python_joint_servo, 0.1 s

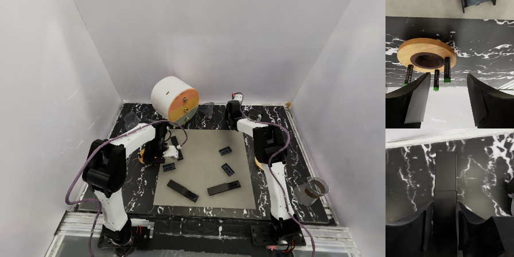R joints 12 144 106 7 20 12, 645 -220 33, 86 -16 -48, -19 -98 -1, 34. L joints -20 112 82 -64 -9 70, 333 247 69, -1 18 -98, -100 0 1, 54. Camera -81 8 817, 62 2 -78, -1 -100 -3
right.servo_j([0.213, 2.514, 1.850, 0.124, 0.345, 0.215])
right.gripper.move(0.034)
left.servo_j([-0.351, 1.947, 1.426, -1.117, -0.159, 1.223])
left.gripper.move(0.054)

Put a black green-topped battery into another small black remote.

right.servo_j([0.206, 2.534, 1.842, 0.159, 0.370, 0.218])
right.gripper.move(0.018)
